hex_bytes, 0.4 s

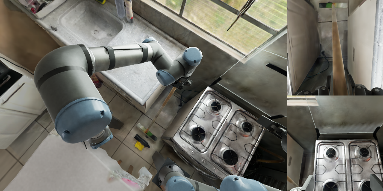R 437 481 24, 30 87 39, 80 -1 -61, 87. L 215 800 315, 6 100 3, -79 3 62, 30. Camera 1821, 0 96 27, 100 0 0

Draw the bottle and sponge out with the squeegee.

80080080080080080000D6DD8067E68037E3803FD7
